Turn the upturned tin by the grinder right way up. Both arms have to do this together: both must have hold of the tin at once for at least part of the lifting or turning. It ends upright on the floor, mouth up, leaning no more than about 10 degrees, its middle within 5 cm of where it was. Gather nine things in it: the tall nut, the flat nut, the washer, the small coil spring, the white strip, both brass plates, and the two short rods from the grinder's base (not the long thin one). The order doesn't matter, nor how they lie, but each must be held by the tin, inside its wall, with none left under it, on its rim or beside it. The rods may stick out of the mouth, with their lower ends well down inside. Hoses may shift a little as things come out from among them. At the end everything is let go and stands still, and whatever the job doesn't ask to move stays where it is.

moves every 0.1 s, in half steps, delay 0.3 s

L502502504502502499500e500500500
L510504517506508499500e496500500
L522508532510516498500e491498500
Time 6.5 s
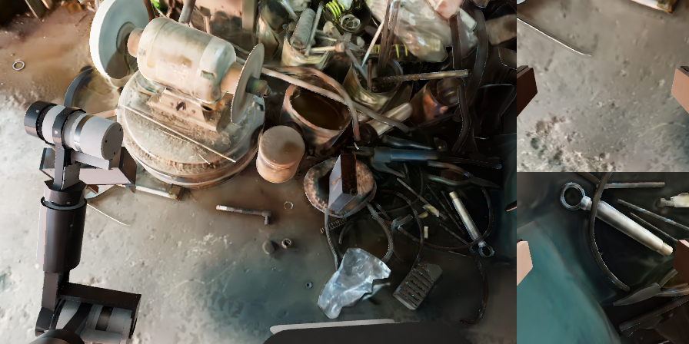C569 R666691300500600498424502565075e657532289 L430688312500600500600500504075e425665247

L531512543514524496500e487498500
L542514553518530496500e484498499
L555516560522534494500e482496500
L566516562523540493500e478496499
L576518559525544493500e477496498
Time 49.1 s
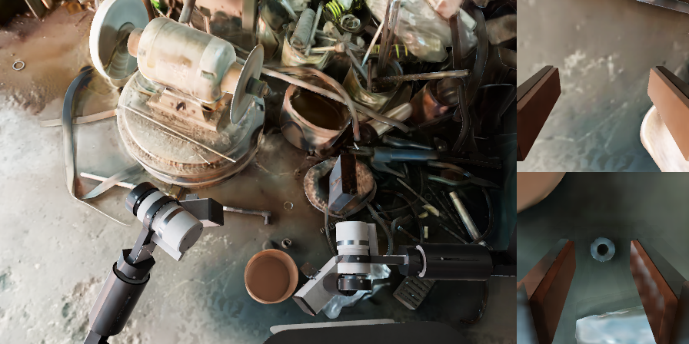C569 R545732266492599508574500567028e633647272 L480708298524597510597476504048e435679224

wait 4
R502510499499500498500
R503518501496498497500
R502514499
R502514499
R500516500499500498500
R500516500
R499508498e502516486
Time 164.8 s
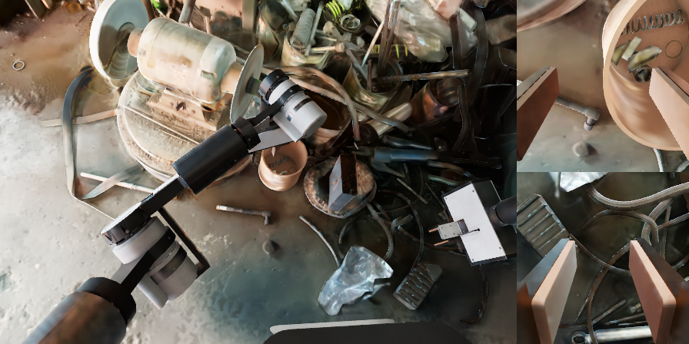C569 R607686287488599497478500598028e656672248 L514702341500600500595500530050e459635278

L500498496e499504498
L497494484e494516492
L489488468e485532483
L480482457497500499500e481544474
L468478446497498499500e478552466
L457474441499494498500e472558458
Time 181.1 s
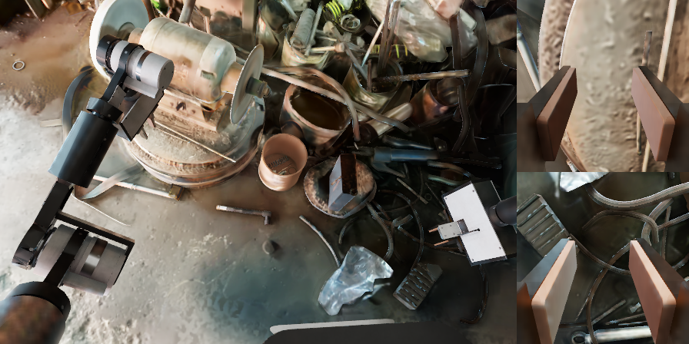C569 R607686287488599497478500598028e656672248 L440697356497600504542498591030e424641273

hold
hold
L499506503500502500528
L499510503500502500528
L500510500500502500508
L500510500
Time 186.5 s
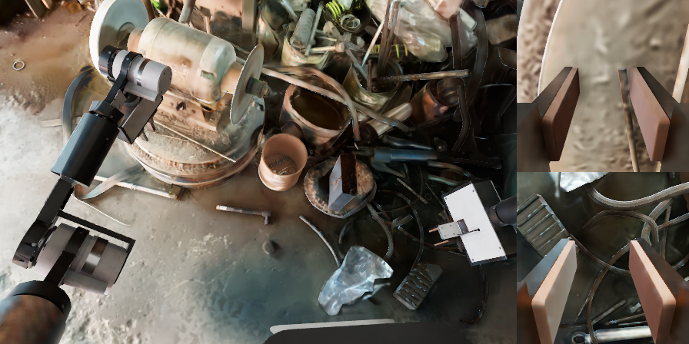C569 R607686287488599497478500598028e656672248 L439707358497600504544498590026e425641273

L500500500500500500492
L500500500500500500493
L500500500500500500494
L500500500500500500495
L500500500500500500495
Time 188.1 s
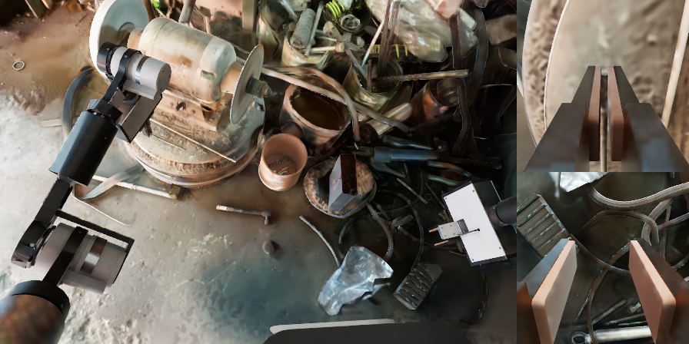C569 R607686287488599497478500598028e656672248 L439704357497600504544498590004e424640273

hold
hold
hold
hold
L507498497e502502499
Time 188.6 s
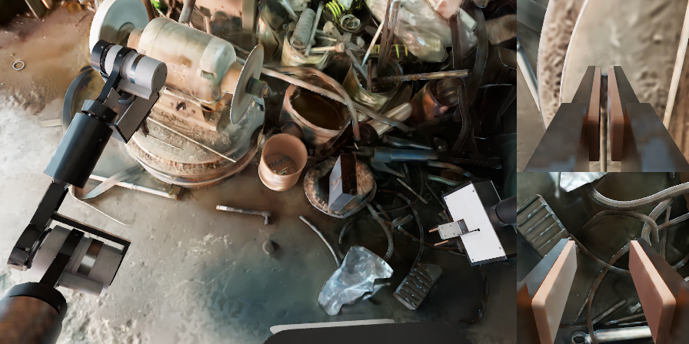C569 R607686287488599497478500598028e656672248 L438701356497600504544498590004e423642272

L526490485501504502500e508512494
L549480473502508504500e514522487
L566474458504510505500e517530481
L577468444504512505500e521538475
L582464431505512502500e525540473
L579460423507510501500e525542468
L570460419507510501500e525540468
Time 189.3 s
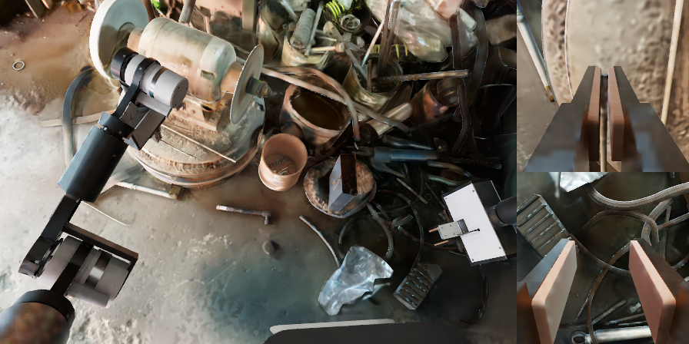C569 R607686287488599497478500598028e656672248 L452695346494600506551498586004e426648268

L562462420506508499500e523536469
L548468429505506497500e520530473
L534476444505504496500e514524478
L518486467e508514485
L507494490e505504496
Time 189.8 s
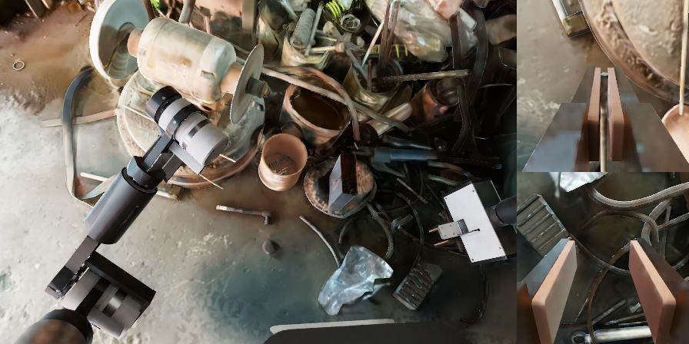C569 R607686287488599497478500598028e656672248 L469684325494599513557493582004e432657260

hold
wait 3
L504500505503504501500e501502497
L518502514509512500500e505504496
L534506526513520500500e513508494
L549506534519530502500e521510492
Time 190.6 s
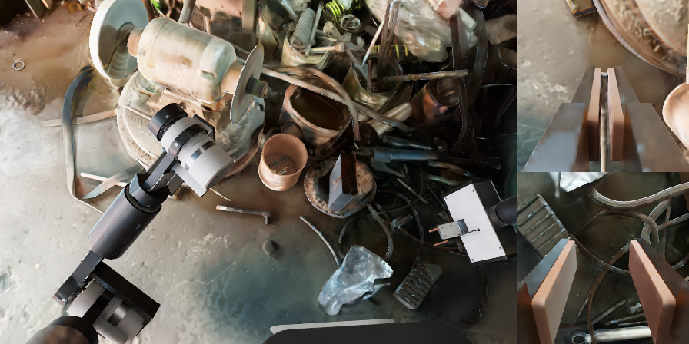C569 R607686287488599497478500598028e656672248 L472682321496599515559491580004e435660258

L562502544524538504500e524512491
L574496549529544506500e528512489
L583488550534548511500e531514486
L591478548537552513500e534514484
L598470545540552514500e534514484
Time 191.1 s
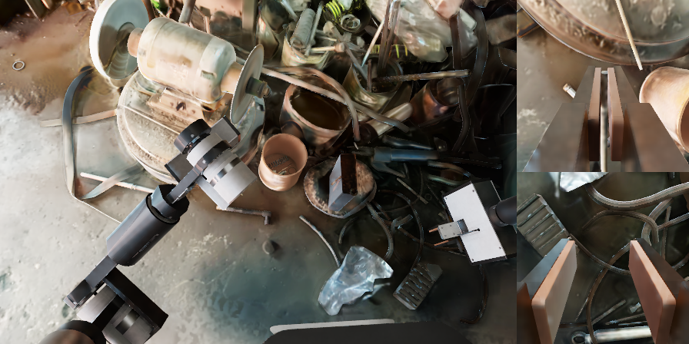C569 R607686287488599497478500598028e656672248 L487682333501593537581478554003e440662256

L599462537542550518500e534512484
L597456528541550521500e533510485
L593452518538544520500e531510486
L582452510535538519500e529508486
L569458505530532517500e523506487
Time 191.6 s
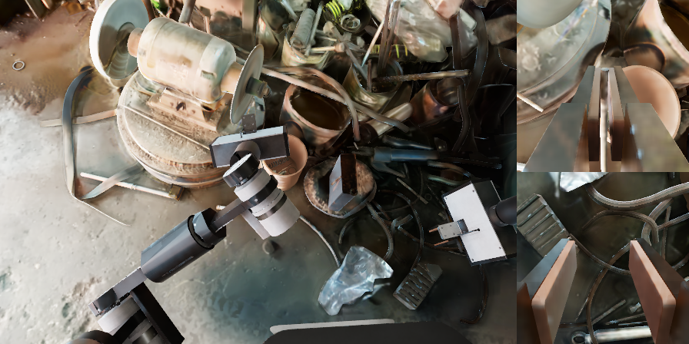C569 R607686287488599497478500598028e656672248 L511674344512575564598481504004e448665252

L549468501521522512500e516504492
L530482499512512507500e509502496
L511494499505504502500e504500498
hold
hold
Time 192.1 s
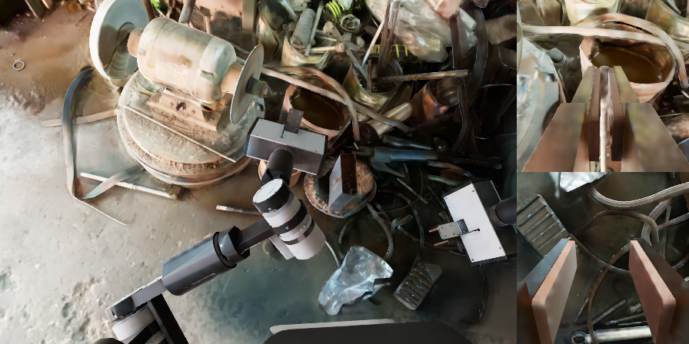C569 R607686287488599497478500598028e656672248 L530663346524558578596499471004e454667249

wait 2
L501518506e500502496
L502562523500496500500e497512484
L504614536500494500500e491520471
L502652532e487524462
L497666517499502503500e485526458
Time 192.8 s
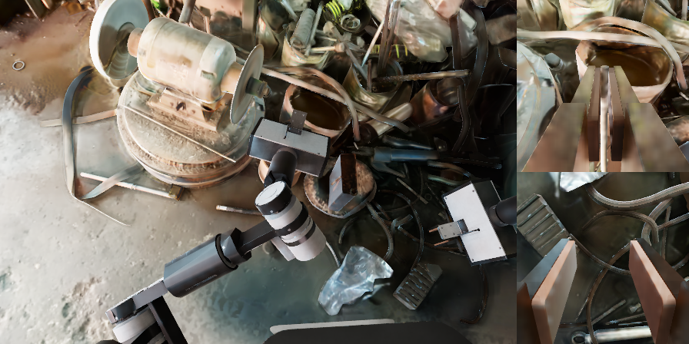C569 R607686287488599497478500598028e656672248 L531666348524557579596500471004e454668247

L494650501e485522463
L493598494496502502500e492512477
L496536497e498504492
L500506500
hold
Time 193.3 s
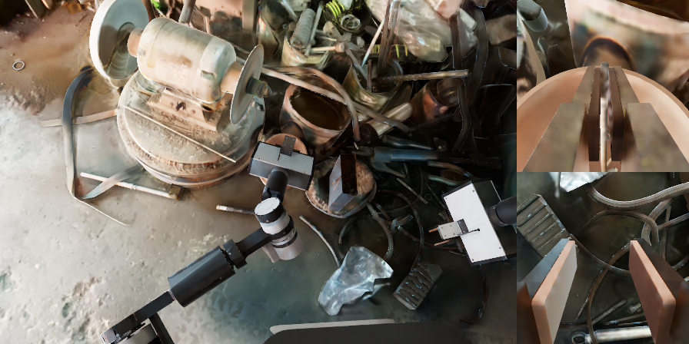C569 R607686287488599497478500598028e656672248 L532703353524557579596500471004e451673239

hold
hold
L500500500500500500515
L500500500500500500515
L500500500500500500506
hold
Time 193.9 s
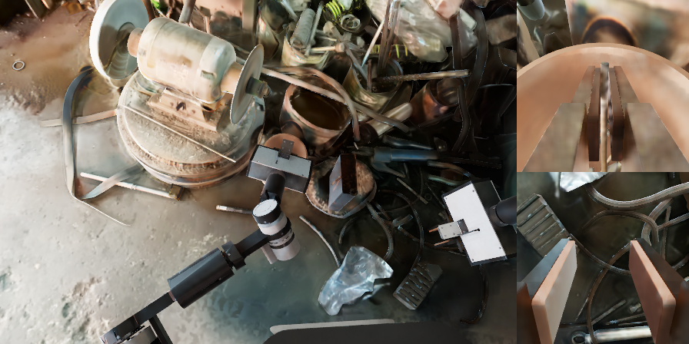C569 R607686287488599497478500598028e656672248 L531706353524558578596500471008e451674238

hold
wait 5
L499492494e497504495
L496470478503500501500e495508485
L489444459e490514474
L482428442e488518466
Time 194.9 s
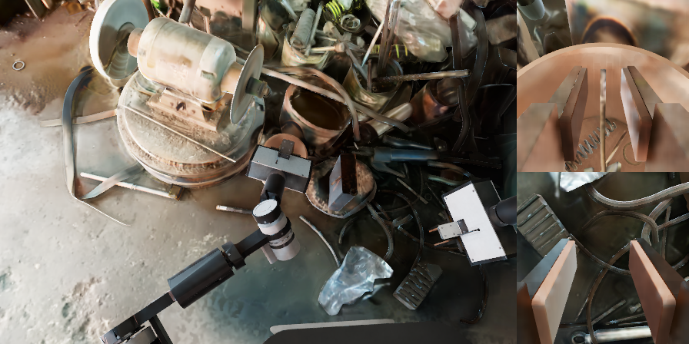C569 R607686287488599497478500598028e656672248 L531706353524558578596500471018e451674237

L475422432e488518459
L468424427e487518458
L463434431e487516462
L467450445e490512469
L479472465499500498500e495506480
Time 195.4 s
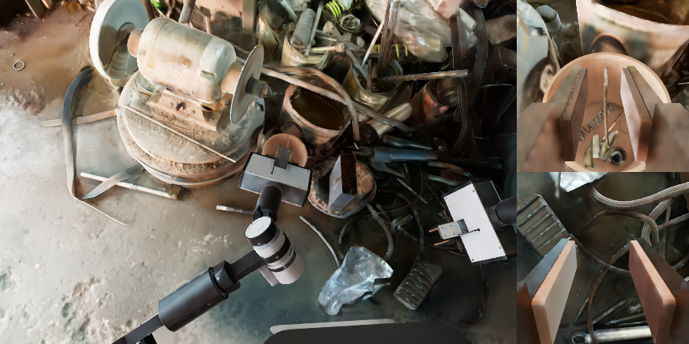C569 R607686287488599497478500598028e656672248 L526688339523557579596501471018e449678230

L494490487e499502494
hold
hold
hold
hold
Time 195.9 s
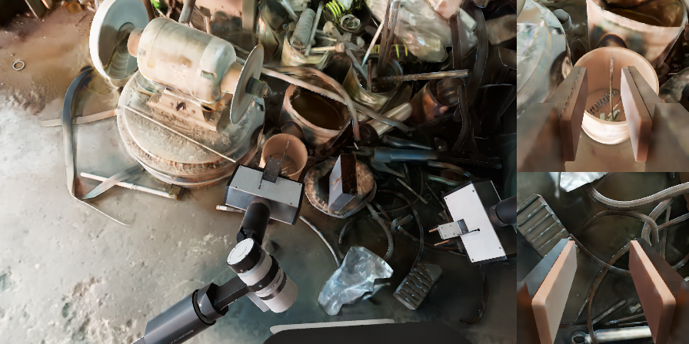C569 R607686287488599497478500598028e656672248 L520679329524557579596500471018e447680224

hold
hold
hold
hold
hold
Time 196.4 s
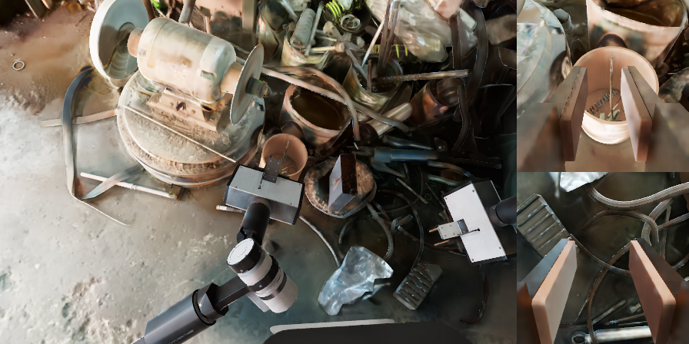C569 R607686287488599497478500598028e656672248 L520679328524557579596500471018e447680224

hold
hold
hold
hold
hold
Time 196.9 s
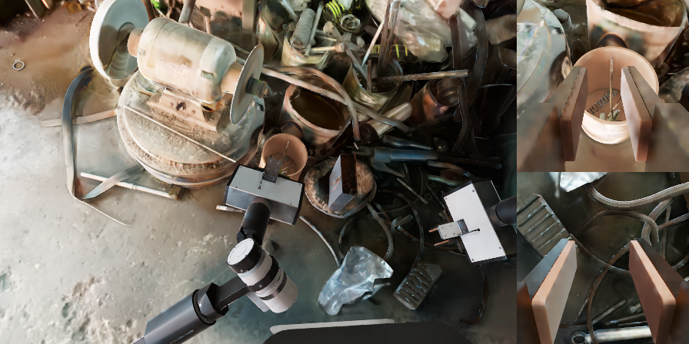C569 R607686287488599497478500598028e656672248 L520679328524557579596500471018e447680224

done
